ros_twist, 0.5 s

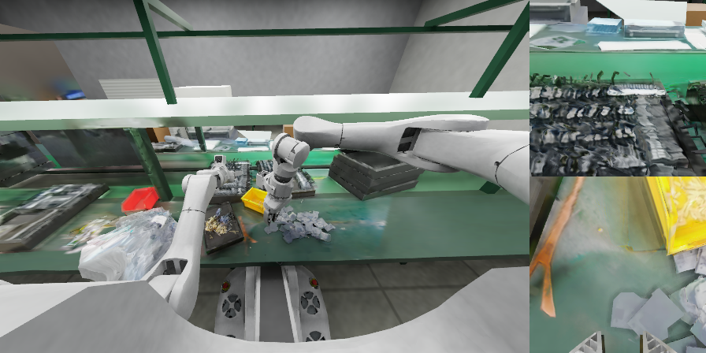R 191 -4 79, 13 14 -98, 68 -73 -1, 24. L 514 206 121, 90 -3 -44, -3 -100 2, 119. Base. Camera -234 24 570, 84 -1 -54, -3 -100 -2

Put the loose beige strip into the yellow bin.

right_twist: {linear: {x: -0.075, y: 0.078, z: -0.007}, angular: {x: -0.18, y: 0.18, z: 0.03}}
right_gripper: {position: 0.018}
left_twist: {linear: {x: 0.000, y: 0.000, z: 0.000}, angular: {x: 0.00, y: 0.00, z: 0.00}}
left_gripper: {position: 0.119}
cmd_vel: {linear: {x: 0.000, y: 0.000}, angular: {z: 0.000}}
